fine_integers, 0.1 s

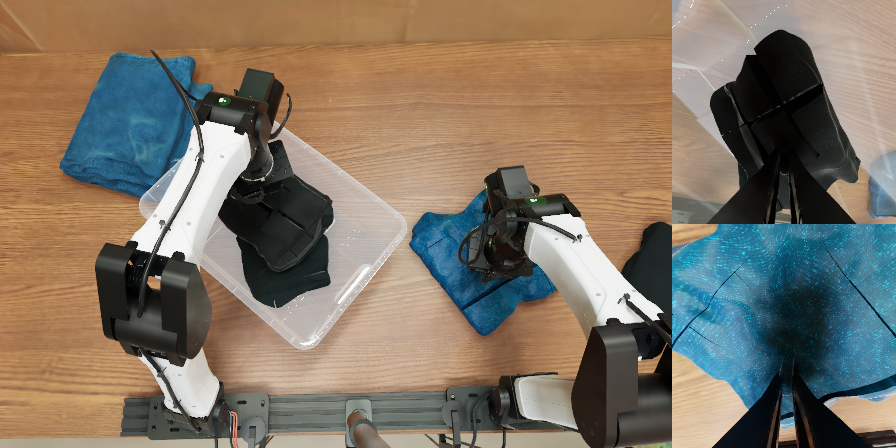R 238 -235 56, -2 -2 -100, -20 -98 2, 9. L 366 148 132, 6 -2 -100, 32 -95 4, 9. Camera 30 35 898, 33 -1 -94, -3 -100 0
23776,-23524,5595,31077,-3151,-247,920,36562,14786,13203,30654,5040,813,909

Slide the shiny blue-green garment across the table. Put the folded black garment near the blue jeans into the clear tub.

21261,-22368,5686,31169,-3856,-327,0,37907,15674,8468,30961,5510,-218,0
